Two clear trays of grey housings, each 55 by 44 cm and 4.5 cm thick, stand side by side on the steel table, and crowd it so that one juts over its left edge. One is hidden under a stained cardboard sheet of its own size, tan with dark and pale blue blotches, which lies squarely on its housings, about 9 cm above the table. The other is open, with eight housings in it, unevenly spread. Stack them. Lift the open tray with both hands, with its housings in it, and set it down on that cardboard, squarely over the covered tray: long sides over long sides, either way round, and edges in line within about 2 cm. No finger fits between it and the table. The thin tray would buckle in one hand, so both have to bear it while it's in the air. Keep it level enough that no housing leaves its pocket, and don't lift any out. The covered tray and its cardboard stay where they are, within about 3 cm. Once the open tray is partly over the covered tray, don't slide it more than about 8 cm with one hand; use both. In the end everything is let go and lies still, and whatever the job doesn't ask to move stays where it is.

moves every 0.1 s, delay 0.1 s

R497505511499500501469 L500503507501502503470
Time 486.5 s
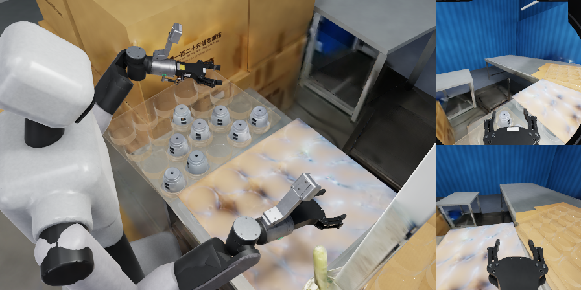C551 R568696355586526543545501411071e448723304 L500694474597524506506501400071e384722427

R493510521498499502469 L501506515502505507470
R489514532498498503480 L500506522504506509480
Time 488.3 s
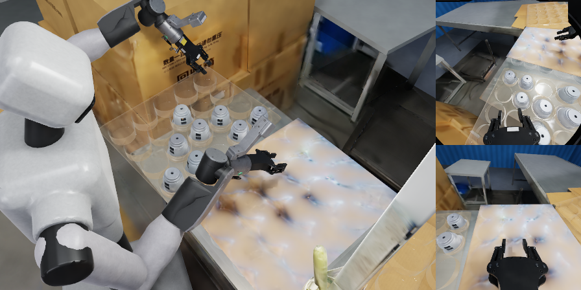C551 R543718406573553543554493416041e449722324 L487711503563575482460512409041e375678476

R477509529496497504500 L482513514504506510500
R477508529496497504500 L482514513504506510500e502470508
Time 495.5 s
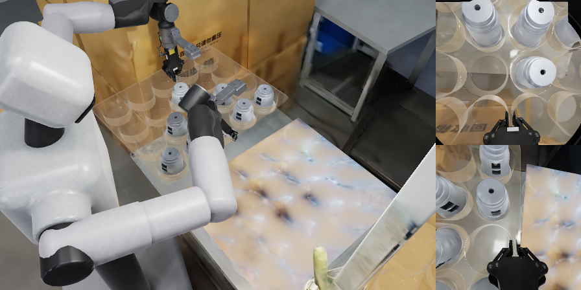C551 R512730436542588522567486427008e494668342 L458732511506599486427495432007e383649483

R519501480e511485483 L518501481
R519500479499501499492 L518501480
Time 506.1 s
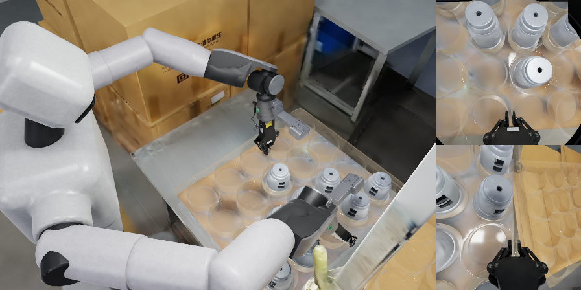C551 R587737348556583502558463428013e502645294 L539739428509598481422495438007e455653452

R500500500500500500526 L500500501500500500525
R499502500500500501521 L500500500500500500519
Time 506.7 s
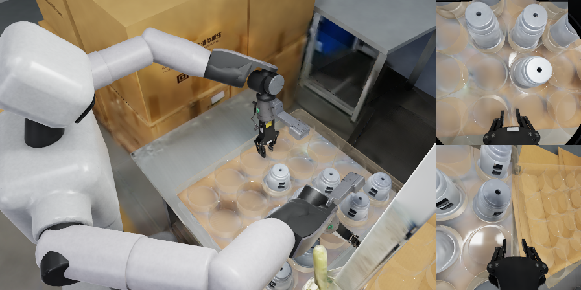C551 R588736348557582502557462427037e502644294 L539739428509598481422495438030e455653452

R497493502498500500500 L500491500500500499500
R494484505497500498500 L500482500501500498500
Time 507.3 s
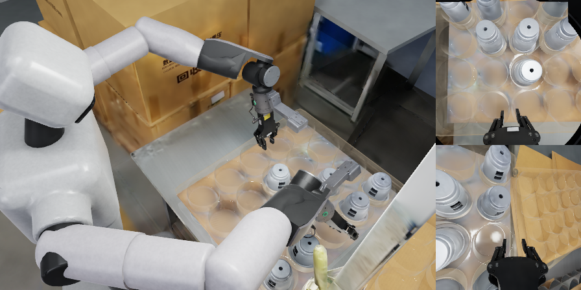C551 R584725351559581496555456429037e501639294 L539728429518598487422506437030e450646458

R495473512 L500474497504501492500
R499488507 L500490497
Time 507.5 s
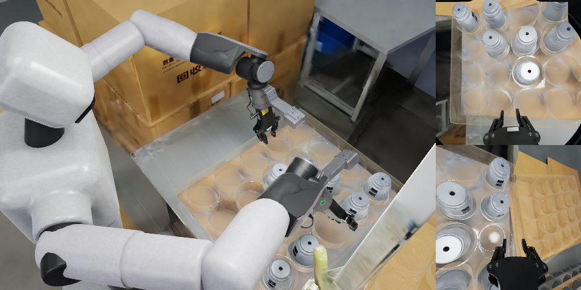C551 R582718353560580496555455430037e500636294 L539721429525597492423515438030e447643461

R500498501
R500498501
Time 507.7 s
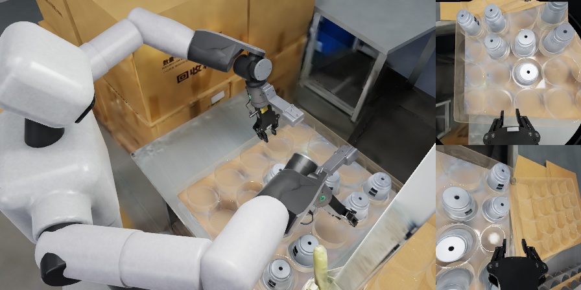C551 R582717354560580496555455430037e500635295 L539719429526596492423516439030e446643462

R500498501
hold
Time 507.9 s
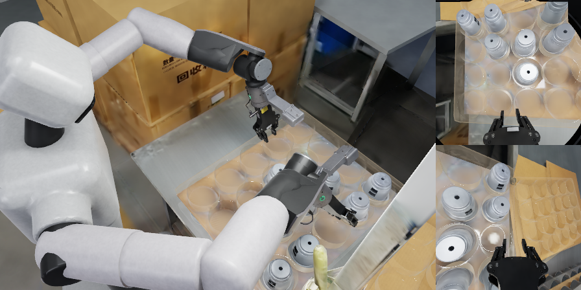C551 R582717354560580496555455430037e500635295 L539719429526596492423516439030e446643462

hold
hold
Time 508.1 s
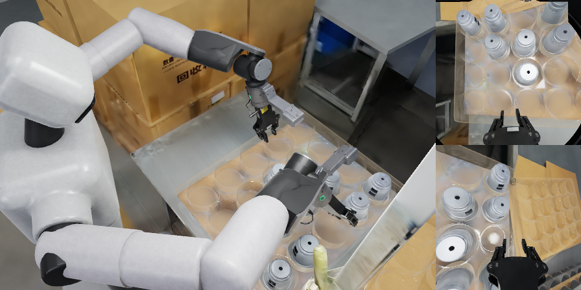C551 R582717354561580496555455430037e500635295 L539719429526596492423516439030e446643462

hold
hold
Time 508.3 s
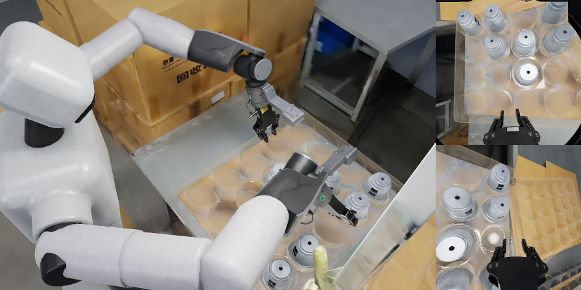C551 R582716354561579496555455430037e500635295 L539719429526596492423516439030e446643462

hold
hold
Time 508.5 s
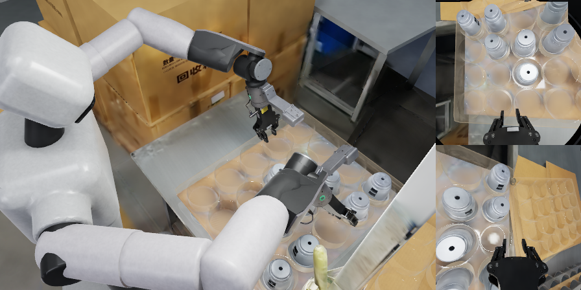C551 R582716354561579496555455430037e500635295 L539719429526596492423516439030e446643462

hold
hold
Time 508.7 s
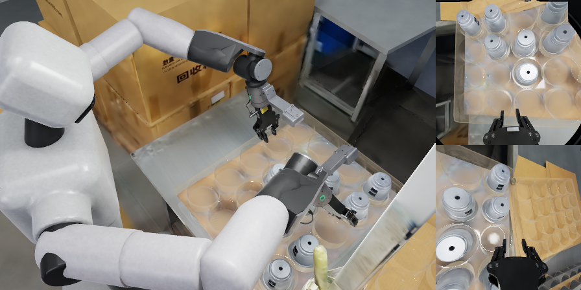C551 R582716354561579496555455430037e500635295 L539719429526596492423516439030e446643462

hold
hold
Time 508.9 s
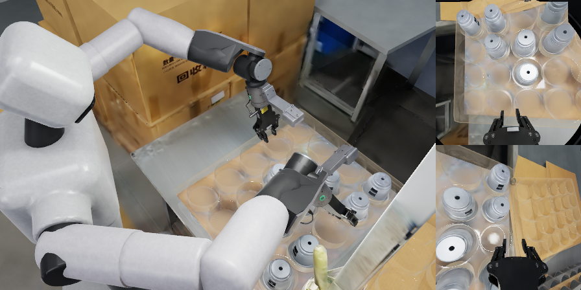C551 R582716354561579496555455430037e500635295 L539719429526596492423516439030e446643462

done
